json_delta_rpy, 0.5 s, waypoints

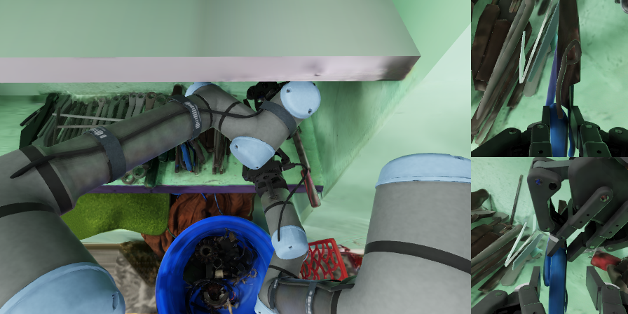R 545 -57 104, 96 20 -21, 26 -91 31, 47. L 592 -45 111, 36 22 -91, 38 -92 -7, 22. Camera 148 2 756, 48 1 -87, 4 -100 0

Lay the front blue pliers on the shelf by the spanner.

{"right": {"position": {"x": 21.3, "y": 7.6, "z": -18.9}, "rotation": {"roll": -0.3, "pitch": 0.1, "yaw": 0.0}}, "left": {"position": {"x": 0.1, "y": -0.1, "z": 0.1}, "rotation": {"roll": 0.1, "pitch": 0.0, "yaw": 0.0}, "grip": 0.00}}
